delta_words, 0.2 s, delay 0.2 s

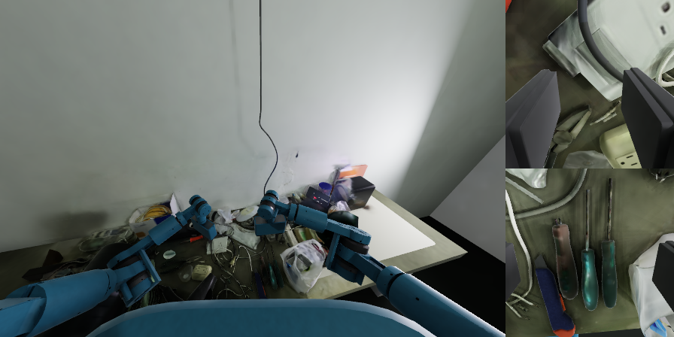R 63 694 432, -1 100 3, 100 0 10, 72. L -283 767 481, -1 100 -1, 84 0 -55, 32. Base. Camera 867, -2 53 85, 100 3 0

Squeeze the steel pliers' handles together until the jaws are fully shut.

R right 0 tipaway 0 open 1 L left 3 up 3 cw 8 close 1 B500500500
